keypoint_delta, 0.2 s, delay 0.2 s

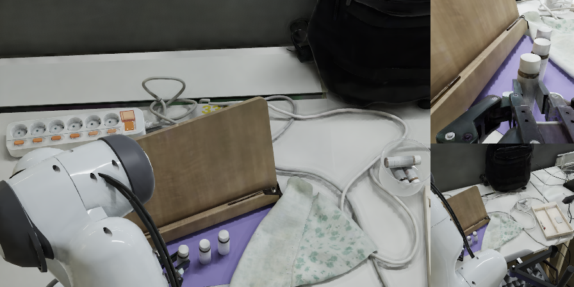R -72 1322 590, 68 30 67, 70 0 -71, 22. Camera 1365, 0 83 55, 100 0 0

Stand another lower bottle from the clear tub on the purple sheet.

R499500500485503515515502485
